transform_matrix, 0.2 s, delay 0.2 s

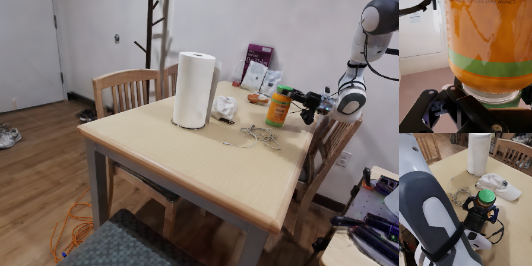R 571 -223 175, 84 52 17, -53 85 1, 68. Camera 137 826 408, 58 -69 -43, -71 -69 14
matrix: 0.137 -0.530 0.837 0.571 0.096 0.848 0.521 -0.223 -0.986 0.009 0.167 0.175; gripper: 0.068

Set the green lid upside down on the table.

matrix: 0.144 -0.530 0.836 0.570 0.092 0.848 0.522 -0.225 -0.985 0.002 0.171 0.190; gripper: 0.028
